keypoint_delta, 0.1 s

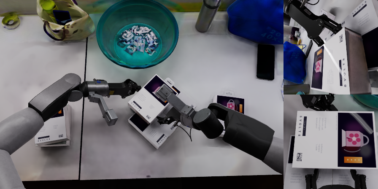R 96 944 249, -38 85 35, 68 0 73, 70. L -10 934 339, 88 45 17, -35 85 -39, 0. Camera 1021, 0 95 32, 100 0 0

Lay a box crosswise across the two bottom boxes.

R495498504498496507492496501 L511505491503496492503496492
